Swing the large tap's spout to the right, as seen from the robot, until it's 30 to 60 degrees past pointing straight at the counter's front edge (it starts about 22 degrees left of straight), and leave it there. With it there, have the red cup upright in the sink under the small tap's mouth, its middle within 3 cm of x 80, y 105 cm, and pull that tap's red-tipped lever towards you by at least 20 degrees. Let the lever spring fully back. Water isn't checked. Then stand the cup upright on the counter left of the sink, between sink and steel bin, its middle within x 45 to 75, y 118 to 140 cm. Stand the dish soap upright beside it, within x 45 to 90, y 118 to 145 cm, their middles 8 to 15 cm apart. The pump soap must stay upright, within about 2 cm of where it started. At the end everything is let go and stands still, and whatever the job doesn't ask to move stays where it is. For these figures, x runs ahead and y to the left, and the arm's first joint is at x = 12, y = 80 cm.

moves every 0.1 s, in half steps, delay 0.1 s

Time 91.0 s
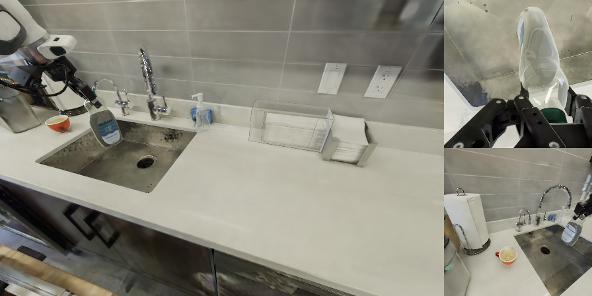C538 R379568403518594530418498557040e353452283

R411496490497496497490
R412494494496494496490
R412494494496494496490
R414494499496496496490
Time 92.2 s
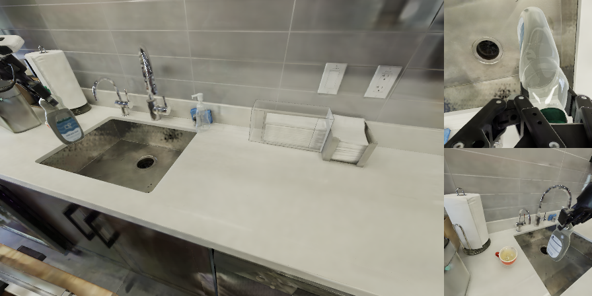C538 R338568408516594532412498548040e348452286

R412504514496496498490
R412504517496496498490
R412504517494496497490
R412504517494496497490
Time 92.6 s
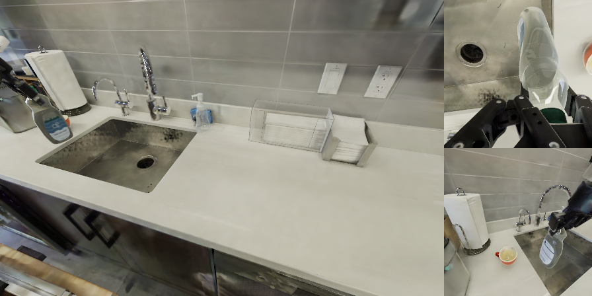C538 R324569410514594532411498546040e348453291

R410504518494494497490
R410504518496494498490
R410504518496494498490
R409504517496496498490
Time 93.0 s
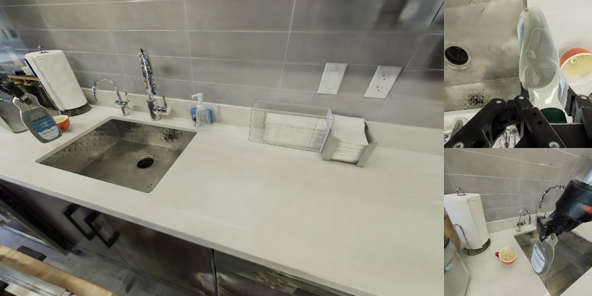C538 R310569413513594533409498542040e348455298

R409504517497496497490
R410506518497496497490
R436504513
R447514514
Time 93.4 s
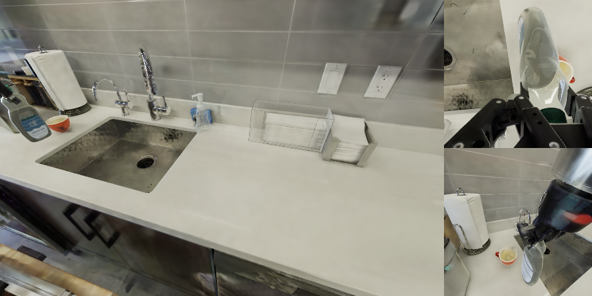C538 R296569415512594533408498540040e348457305

R457522513494498497490
R467520509
R473526506
R480528505
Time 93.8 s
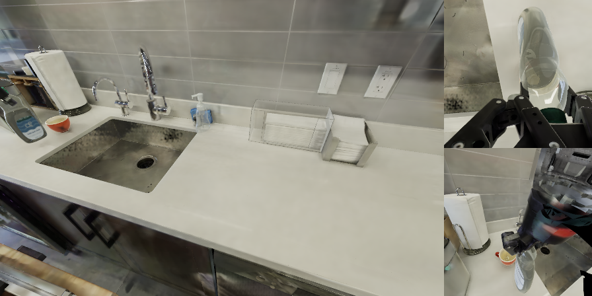C538 R290573417511594532408498539040e348460311

R486528502
R490524501
R493518501
R499514501
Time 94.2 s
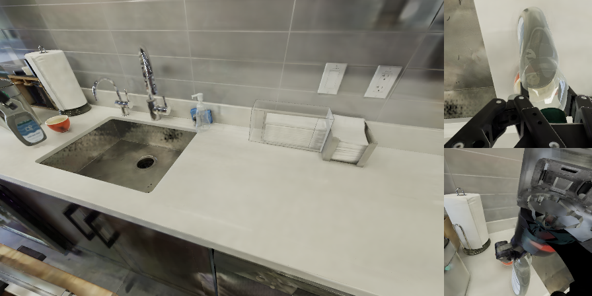C538 R287577418511594532408498539040e348462315

R501514501
R504516499
R503510497
R503508497
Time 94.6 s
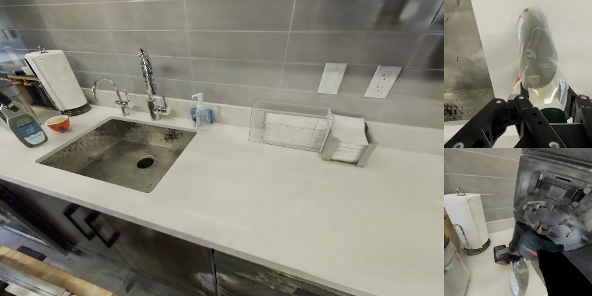C538 R288579418512594531408499539040e347463317

R503506497
R502504496
R502504496
R502504496
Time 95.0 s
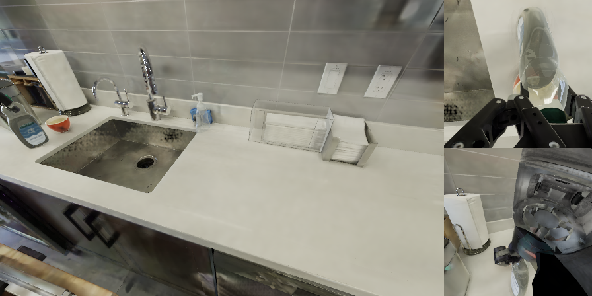C538 R287580418512594532408499539040e347463317

R503504494
R503504494
R503504494
R503504494
R503504494
R504504496
R504504496
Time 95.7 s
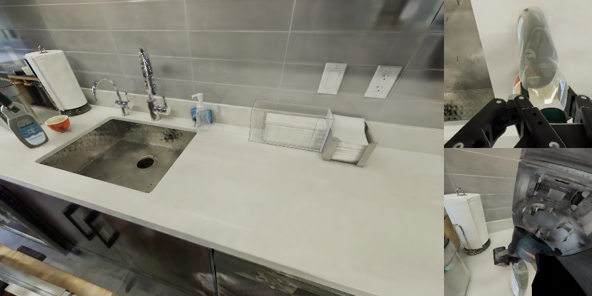C538 R287580418512594532408499539040e347463317

R504504496
R504504496
R504504499
R504504499
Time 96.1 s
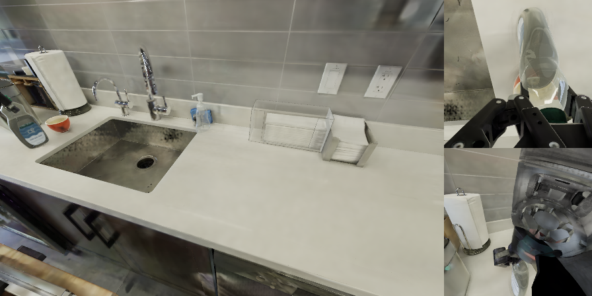C538 R287580418513594531408500539040e347463317

R504504499500500500528
R503504497500500500528
R503504497500500500528
R503504497500500500527
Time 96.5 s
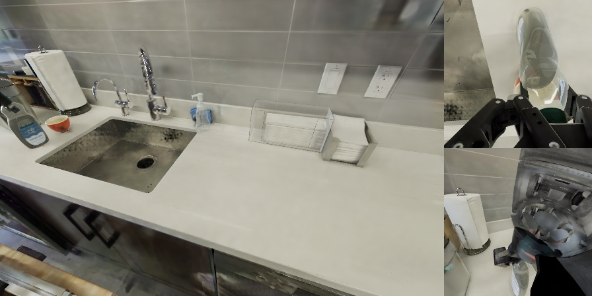C538 R288580418513594531408500539050e347463318

R499502499500500500519
R496500498501500501510
R496498498
R496496498
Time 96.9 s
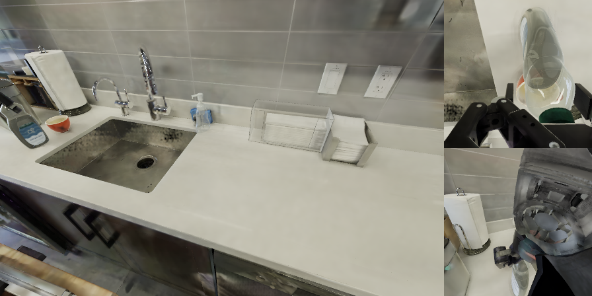C538 R288580418514594531408500539069e347463318

R496498498
R496498498
R496498498
R497498500
hold
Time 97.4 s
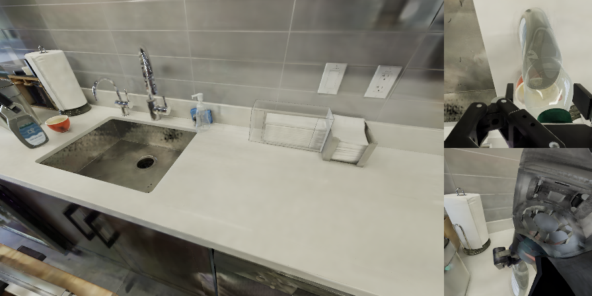C538 R288580418513594531408500539069e347463317

R495462489500500500521
R491426476500500500521
R487392463500500500518
R492372453499500499509
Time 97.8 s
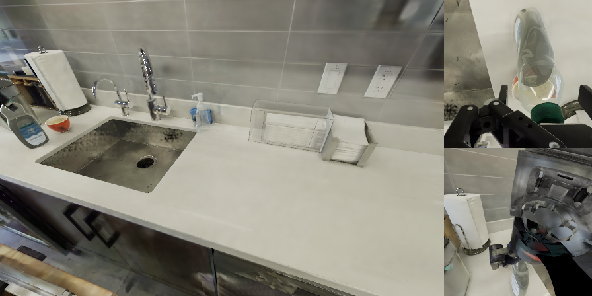C538 R284572416511594533408497540089e346460312

R499366446
R503368442496498496500
R509410454495498494500
R512450466495498494500
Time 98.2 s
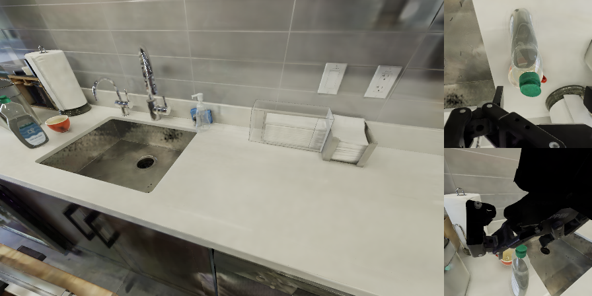C538 R282555411512593534408497540089e345456302

R513484479494498497500
R513504488493498498500
R510506490492498500500
R509502492493498501500
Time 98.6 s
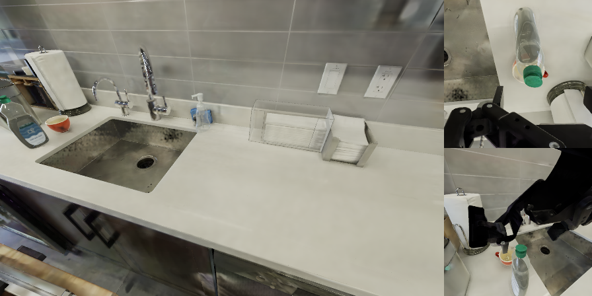C538 R283553409514593534408499540089e344455297

R504500493494498500500
R502498496
R499496496
R497494497
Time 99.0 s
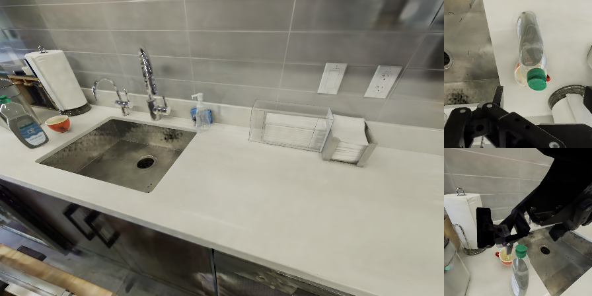C538 R284554409513594532408500539089e344455297

R500494500
R501496501
R500496503
R500498503
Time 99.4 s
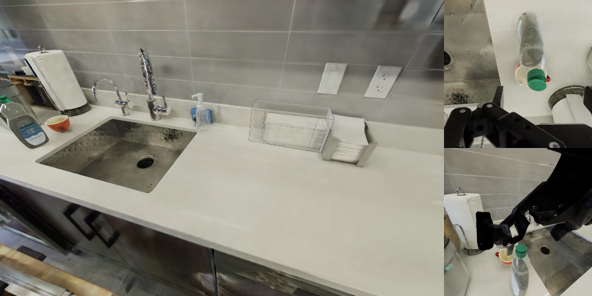C538 R284553408513594532408500539089e344455297

hold
hold
hold
hold
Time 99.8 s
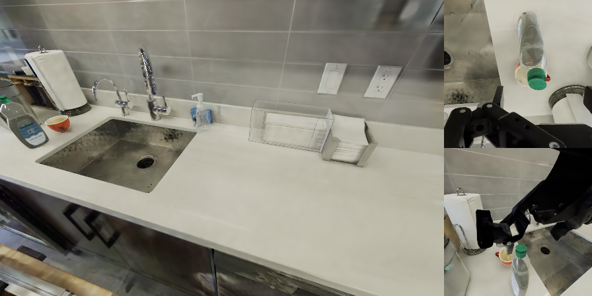C538 R284553409513594532408500539089e344455297

hold
hold
hold
hold
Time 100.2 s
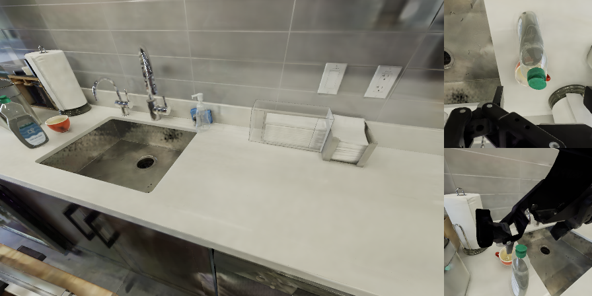C538 R284553409513594532408500539089e344455297

hold
hold
hold
hold
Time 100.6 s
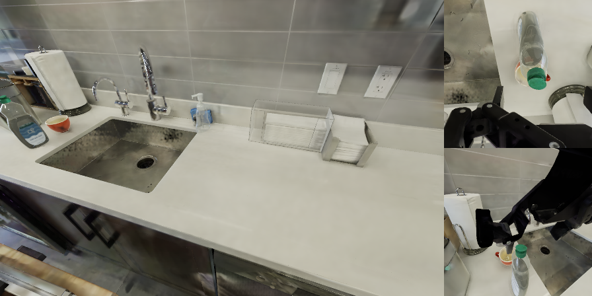C538 R284553409513594532408500539089e344455297

done
